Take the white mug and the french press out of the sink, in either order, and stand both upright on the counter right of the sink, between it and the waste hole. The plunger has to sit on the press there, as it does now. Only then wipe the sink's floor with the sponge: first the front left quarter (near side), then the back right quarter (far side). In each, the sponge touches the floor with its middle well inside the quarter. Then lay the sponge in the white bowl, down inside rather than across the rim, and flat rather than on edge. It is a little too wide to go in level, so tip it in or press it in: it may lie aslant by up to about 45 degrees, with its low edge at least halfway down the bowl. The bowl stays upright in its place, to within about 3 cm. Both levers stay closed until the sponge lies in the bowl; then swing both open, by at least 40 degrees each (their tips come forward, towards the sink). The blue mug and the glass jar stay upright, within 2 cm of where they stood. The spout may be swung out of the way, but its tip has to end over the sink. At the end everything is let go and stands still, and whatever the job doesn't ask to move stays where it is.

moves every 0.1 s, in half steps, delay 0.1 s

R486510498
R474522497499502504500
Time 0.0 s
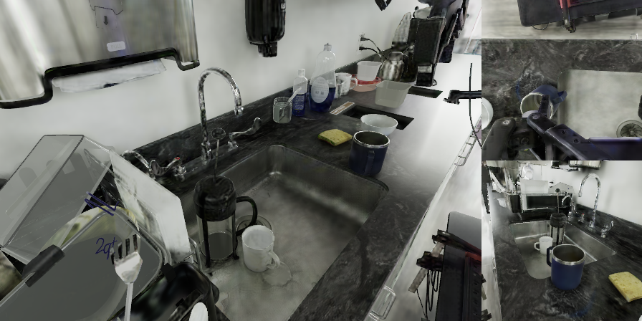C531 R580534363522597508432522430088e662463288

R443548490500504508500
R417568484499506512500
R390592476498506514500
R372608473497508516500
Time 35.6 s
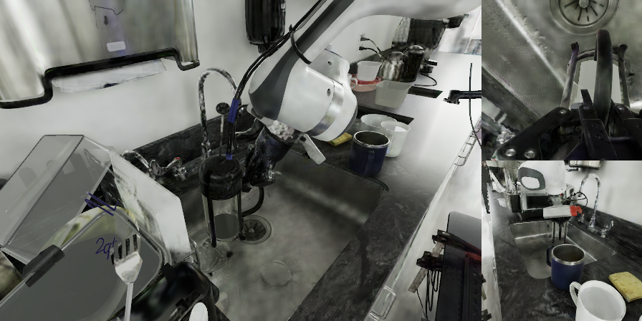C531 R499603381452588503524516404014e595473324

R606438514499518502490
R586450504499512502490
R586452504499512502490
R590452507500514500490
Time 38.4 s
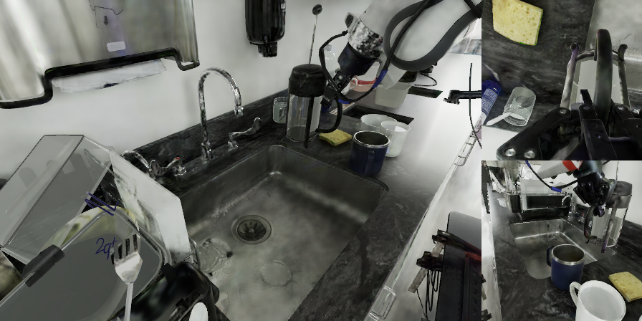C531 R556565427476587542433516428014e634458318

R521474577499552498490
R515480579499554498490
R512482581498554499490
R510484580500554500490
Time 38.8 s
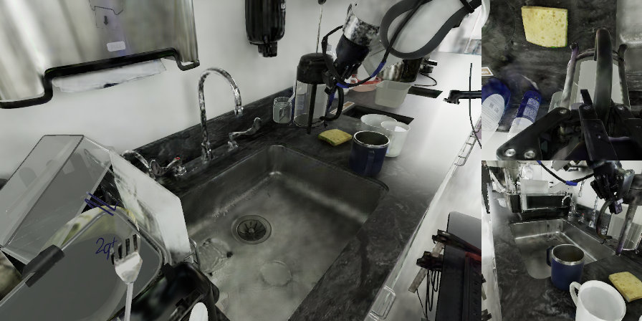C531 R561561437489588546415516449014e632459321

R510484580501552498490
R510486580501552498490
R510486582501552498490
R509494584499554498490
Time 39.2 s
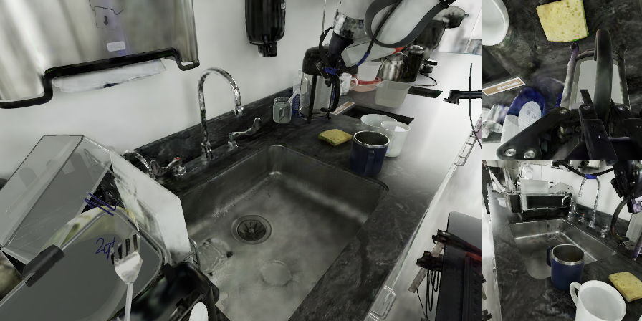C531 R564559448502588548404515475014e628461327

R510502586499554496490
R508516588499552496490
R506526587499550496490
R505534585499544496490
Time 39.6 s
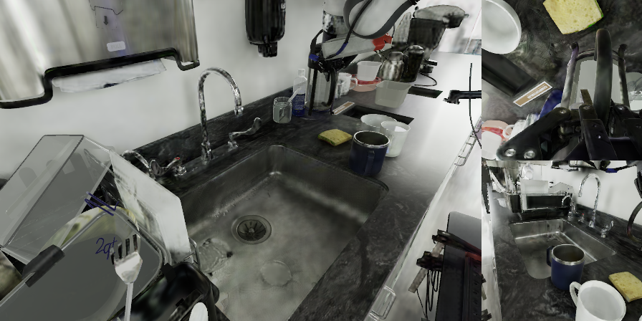C531 R567559458514588544401515503014e623465336

R504538580500540494490
R502540571500536494490
R498538564500532494490
R496536555500528494490
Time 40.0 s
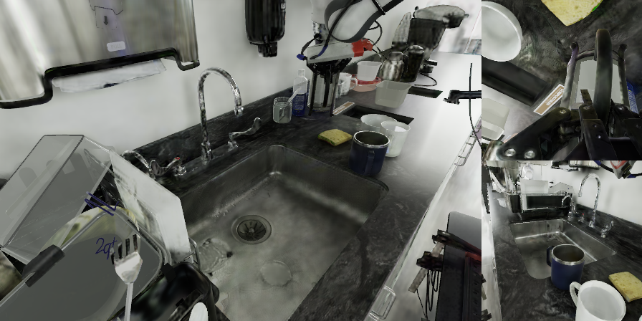C531 R569564469523589540404515524014e617471347

R496532549500526494490
R496530543499524496490
R495530538499522496490
R495532530497516495490
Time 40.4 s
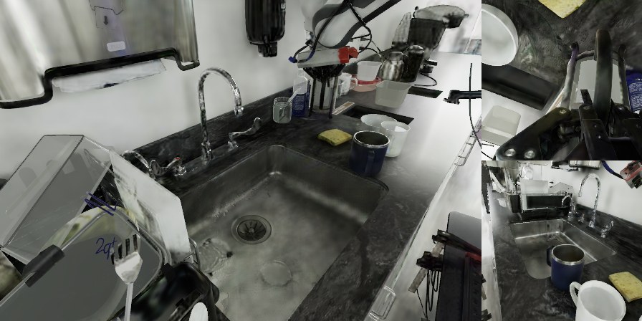C531 R570569476529588537408515537014e613478354

R494534521497514495490
R492536512497510497490
R492536506497506497490
R494534500497504497490
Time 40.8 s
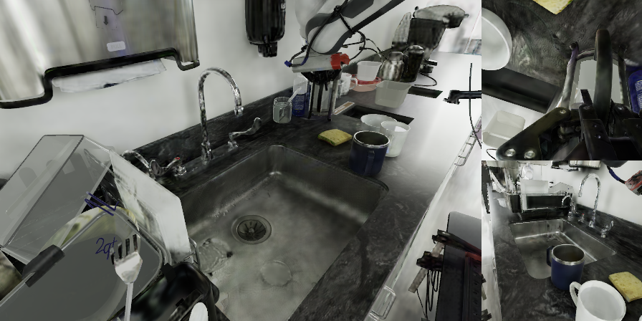C531 R570574480532588535411515543014e610483359

R494532498
R495522496
R495514496
R495506496
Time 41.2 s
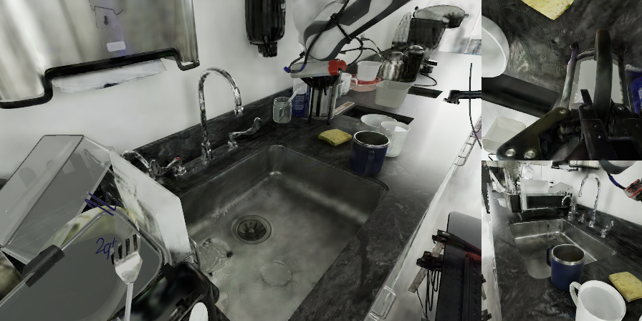C531 R570578480533588534412516545014e609485360

R494504498
R492504498
R493504496
R493506496497498497525
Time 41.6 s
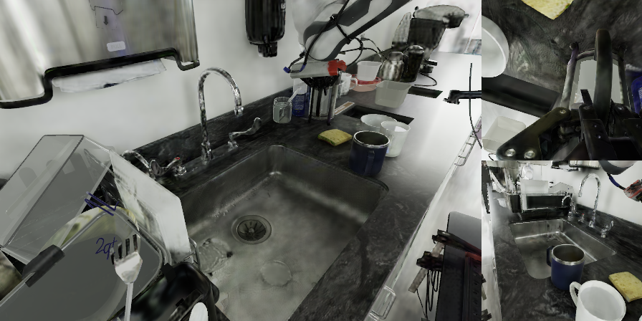C531 R570578480533588534412516545014e609485360

R497504497497498497525
R501502498496500499525
R506508495496500499516
R507516492494500498506
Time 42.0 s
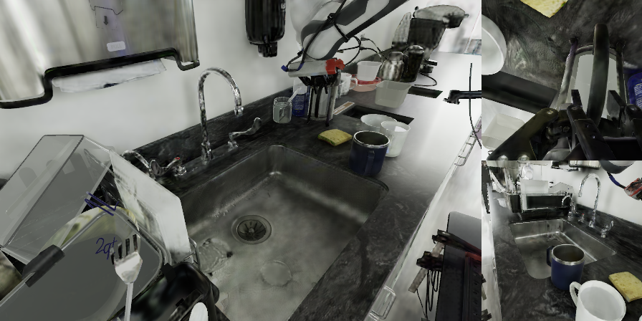C531 R569576481533587535412516545040e608485360

R505518491
R502514492
R501508496
hold
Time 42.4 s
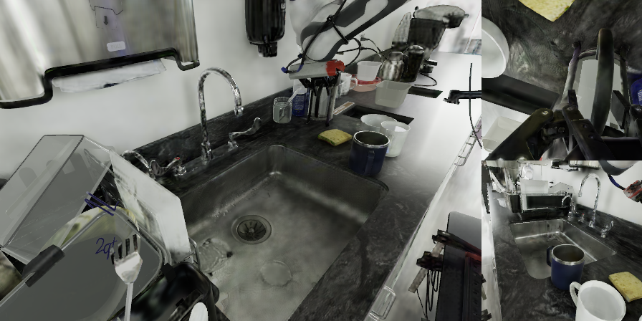C531 R569578480534588533412517544040e607486360

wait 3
R493482490
R483466479
R473444463
R464428450
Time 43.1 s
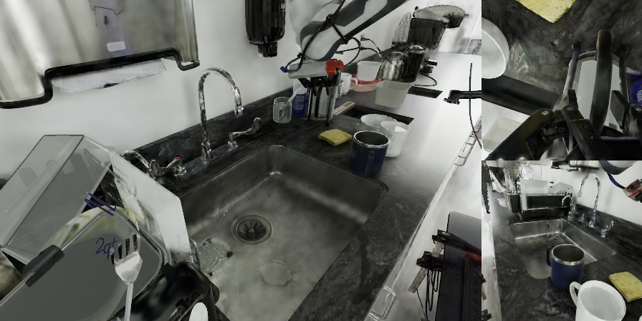C531 R568577479534588533412518544040e607485360

R466430451
R474440455
R488464469
R499482481
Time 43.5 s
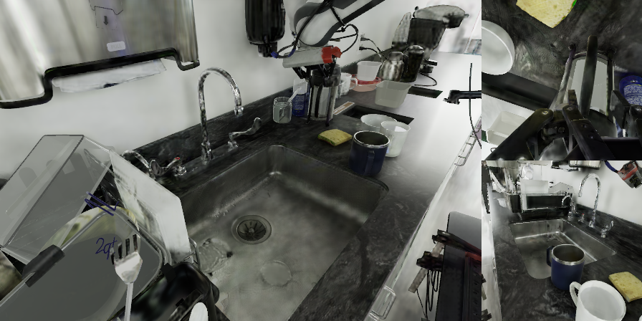C531 R563568474534588533412518544040e607482356

R504494487
R505500489
R505500489
R505498491
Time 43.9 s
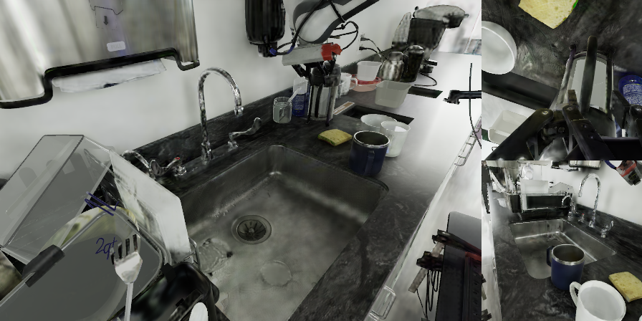C531 R562566473534588533412518544040e607481355

R502496492
R501496496
hold
hold
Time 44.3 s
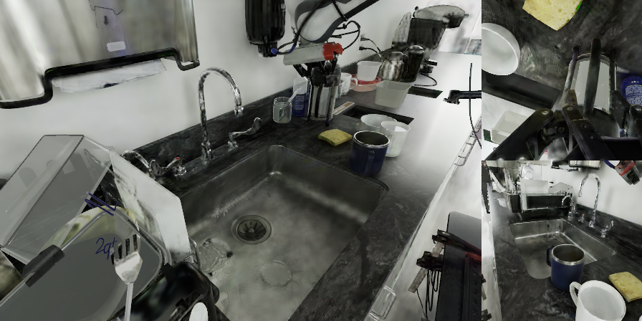C531 R563566472534588533412518544040e608480354

R497502503
R496502505
R496502505
R498502506
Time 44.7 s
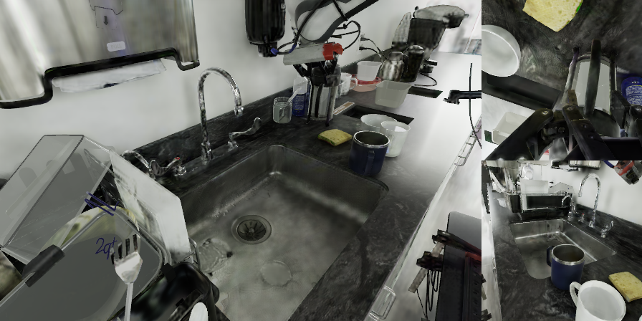C531 R563566471534588533412518544040e608480354

R498502506
R498502506
R498502506
R499502504
R501502504
R501502504
R512504493499502502508
R524504482496504505508
R550506456492512512527
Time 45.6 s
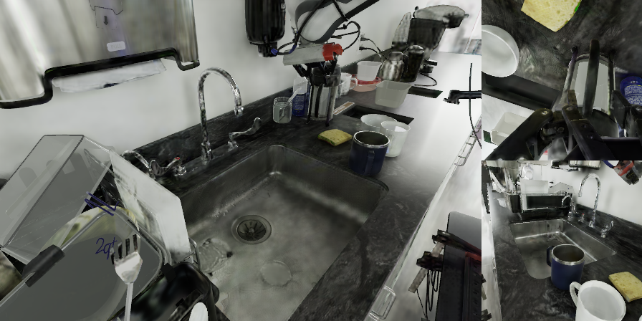C531 R563566472534588533412517545044e609480354

R571504429488518519520
R592508404484526527538
R606514387482532532528
R608530386481538536518
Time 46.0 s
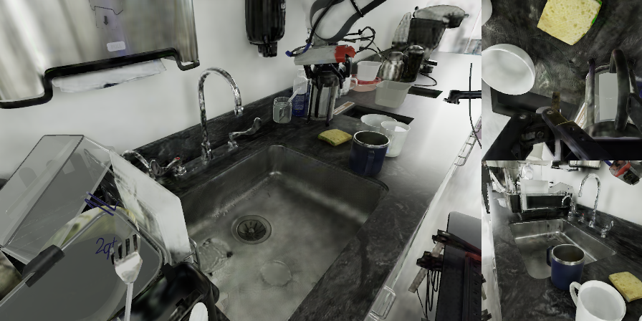C531 R573570465529592525416512552075e614475351

R607546389481542538508
R583564414481544536500
R560576438483544537500
R519584478482542534500
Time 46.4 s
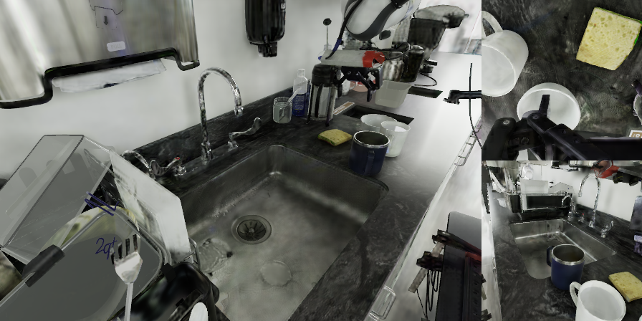C531 R588578452516598511427504568088e623468345

R489588509482540532500
R469580535484534527500
R458576550485528523500
R458556550489522518500
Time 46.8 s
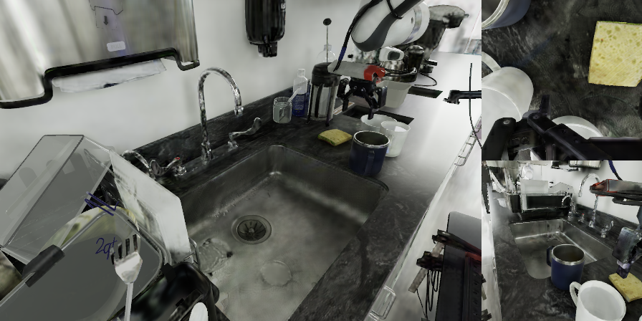C531 R589590451502600500441501581088e624471349

R461540547492516514500
R470520537495510511500
R478506527498506508500
R482498520498504506500
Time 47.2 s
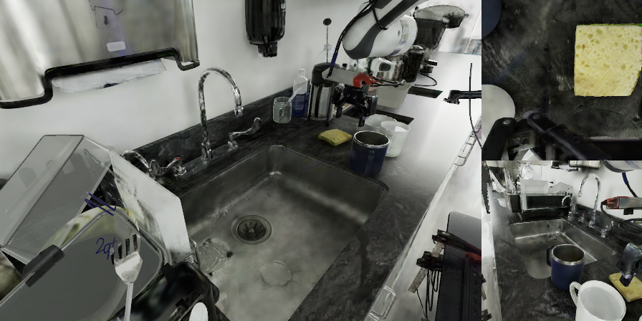C531 R586597455496600497447501585088e622476356

R483496514498504506500
R484496512498504506500
R486496511
R491498510
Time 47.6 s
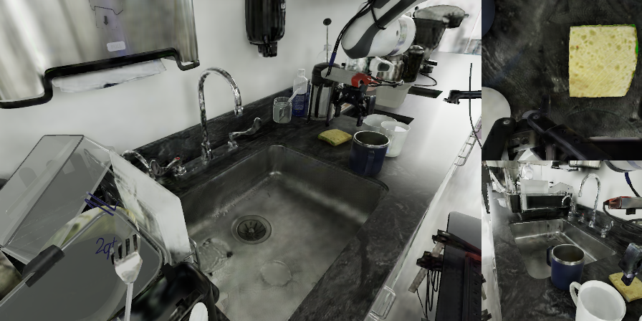C531 R585597456495600497448500586088e622477357

R494500505
hold
hold
R501500496
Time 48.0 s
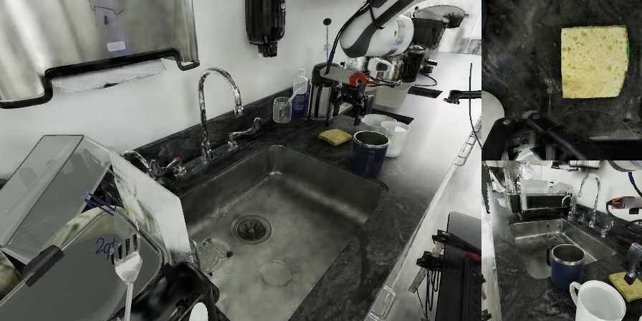C531 R584597458493600497449499586088e622477358

R501498496
R501498496
hold
hold
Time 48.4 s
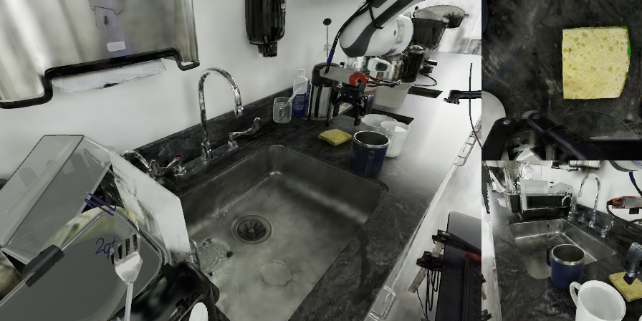C531 R584597457494600496449500586088e622478358

hold
R495512503500496500500
R487528509
R485540510501494498500
R485550514501494498500
R489552516
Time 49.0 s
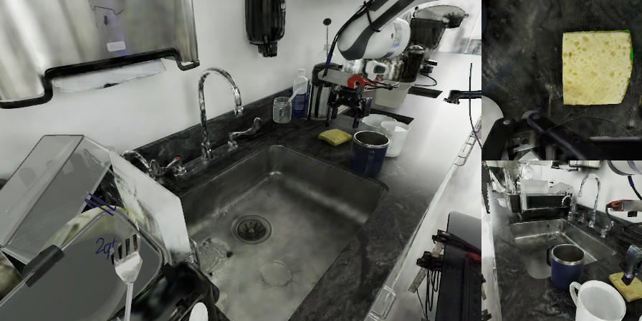C531 R583600457494600495449501586088e621479360

R491552516
R494548515504496499500
R494542513506496500500
R494528513506496500500
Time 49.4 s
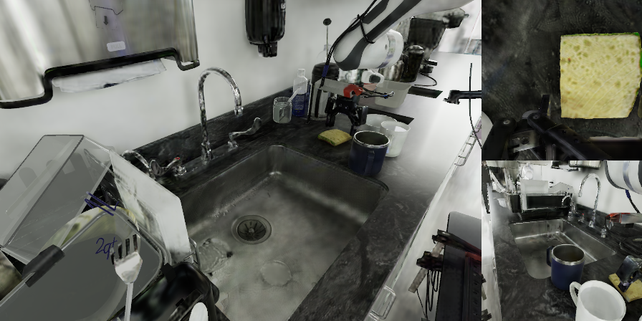C531 R582607457494600493448503586088e620482363

R494516513506496500500
R495508511506496502500
R497504512506496502500
R497504512506496502500
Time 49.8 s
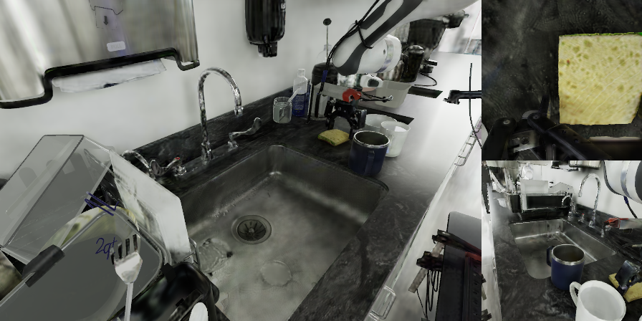C531 R582610457494600493448503585088e619484364

R497504512506496502500
R498504508
R499504504
R500502500502500499460
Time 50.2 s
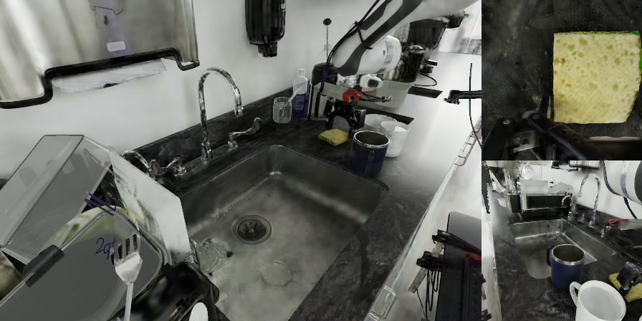C531 R582610459494600495447501585088e619484364

R501502498501500498460
R501500498501500498460
R501500496501500498460
R503500497501500498460
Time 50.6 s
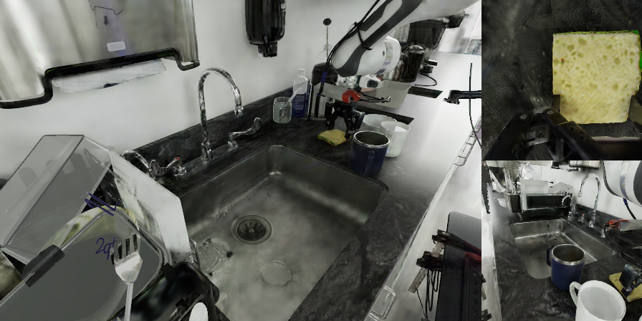C531 R581610459494600496447500585069e619484364

R503500497501500498460
R503500497500500500460
hold
hold
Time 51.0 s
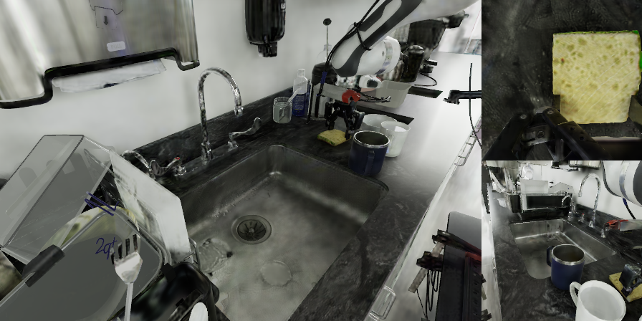C531 R581610459494600496446500584069e619484364

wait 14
R500480500
R502460501
R505424483501502502490
R511394462501502504490
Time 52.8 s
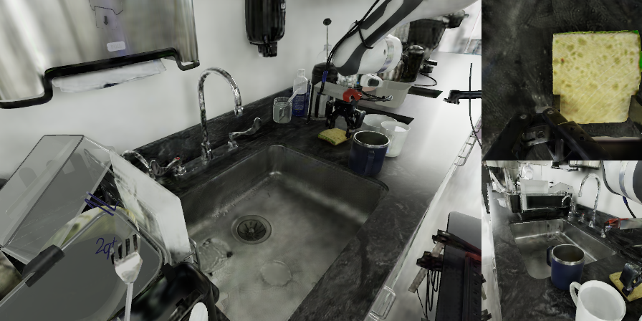C531 R582608459494600497447499585069e619482362

R519370420503504511490
R526356389504506516490
R522356359506504516490
R515362340506502516490
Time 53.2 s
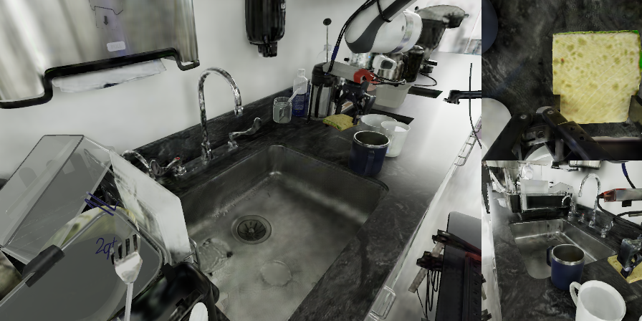C531 R583591452488599500449494586069e624472350

R485392329504496514490
R459420326503490511490
R425460328498482506490
R400490336497478503490
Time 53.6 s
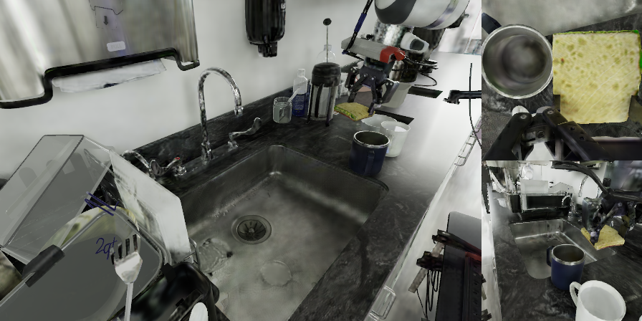C531 R580575428480598501448489585069e632461328

R386518348496476499490
R378536360495476496490
R380554374497476495490
R381568380498478493490
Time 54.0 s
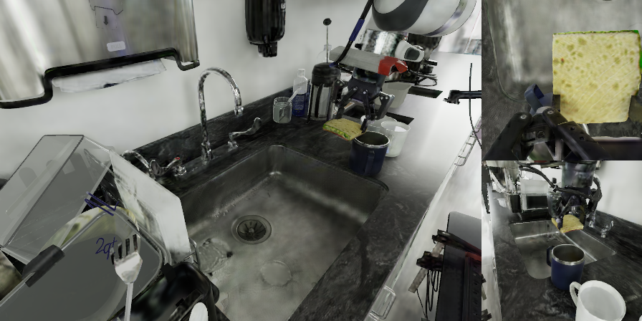C531 R562579401481598494434492574069e632459317

R386588390500478492490
R388604399500478492490
R392620406503478490490
R394630413503478488490
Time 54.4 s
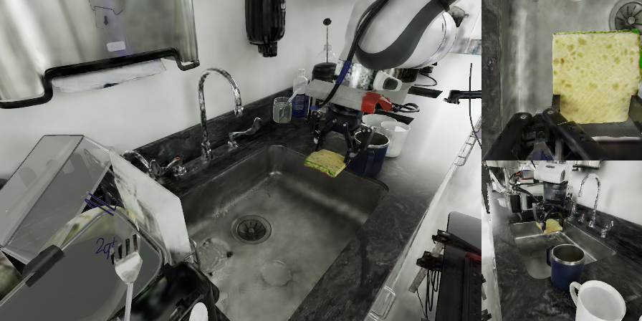C531 R549590384485599492425494566069e627460319

R393636415504478487490
R390640414506478487490
R383640414505478489490
R377640414505480489490
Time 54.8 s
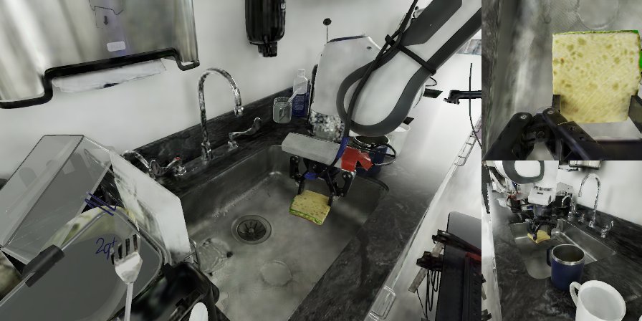C531 R538610368493600493416498554069e615465328

R379634421505482491490
R385630431505482491490
R405622454504488493490
R422616473506492495490
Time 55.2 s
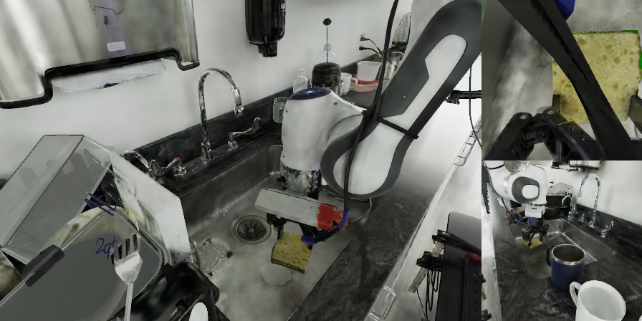C531 R524630351499600494410502543069e597475335

R443596496505498497490
R456578508
R464550515
R468530516
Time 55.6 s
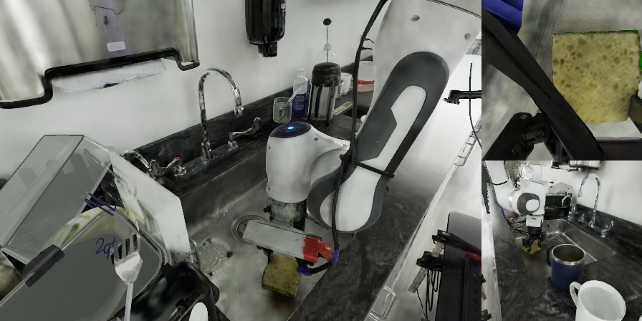C531 R521640349501600494409503541069e588483336

R469516512
R470510510
R476510505
R487510502
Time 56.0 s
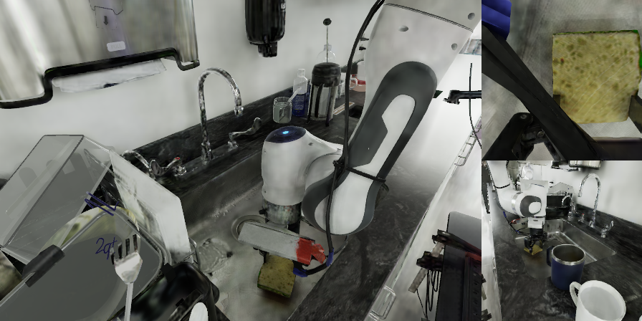C531 R518642350500600495409502541069e586485337

R496508501
R502504501
R504500501
R504496501
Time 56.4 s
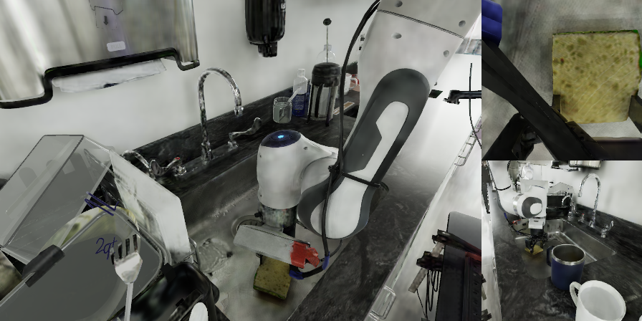C531 R516644350500600496409502542069e584487337

R504496499
R504496499
R504496499
R504496499
R504496499
R504496499
R502496499
R502496499
R502496499
R502506501
R502516501
R495522494
R487528486
R474528474
R459524463
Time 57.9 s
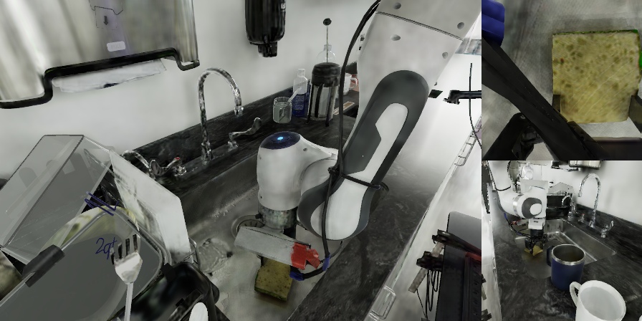C531 R517645350501600496409503542069e584488337

R450520458
R446516457499500502490
R452516463
R459516469
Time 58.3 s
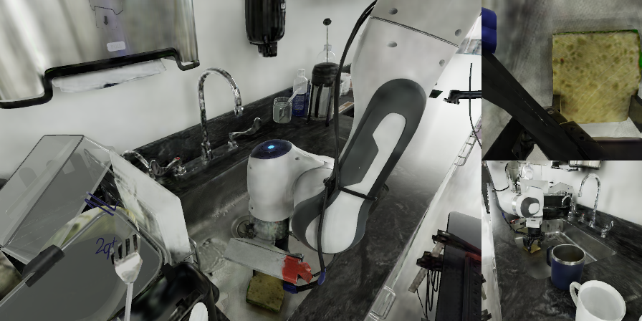C531 R511645343501600496409502541069e581489334

R481518493
R502520513
R522520531
R533518543
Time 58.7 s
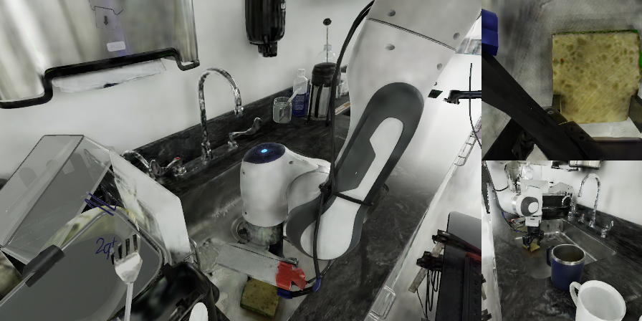C531 R509645342501600497409502541069e580490333

R543516546
R547512547
R542492550
R536472554
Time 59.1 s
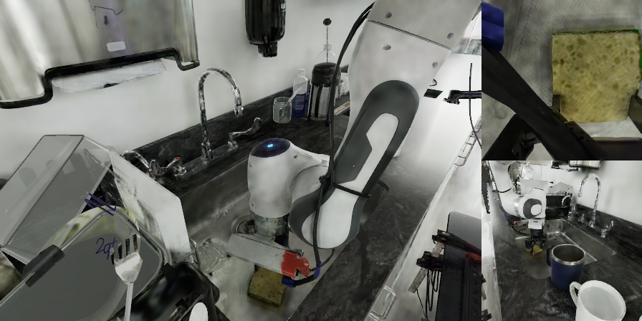C531 R513646349502600496410503543069e582490336

R530464567501496502490
R526464576
R522472561
R523484565
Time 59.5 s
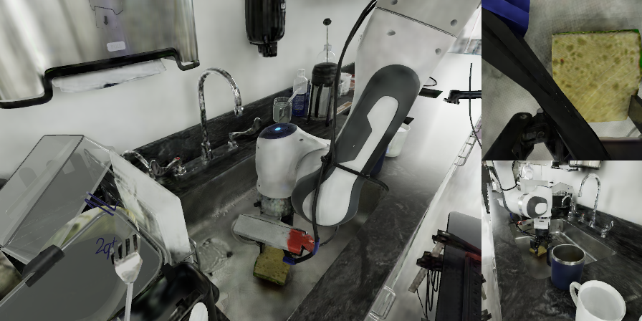C531 R517642360501600498410502543069e585487339

R523494571501496498490
R524500584
R516502567
R513504570502496501490
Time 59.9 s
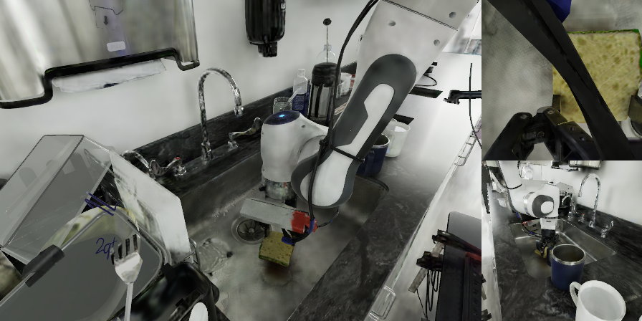C531 R521640370502600499410503543069e588486342

R511508576
R513510585502496499490
R509514569
R507516575
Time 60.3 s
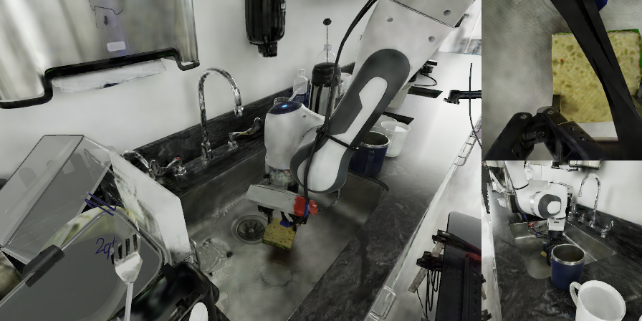C531 R524639382503600501410502544069e590487345

R506520579502494499490
R509522592502494499490
R506522573502494501490
R505524574
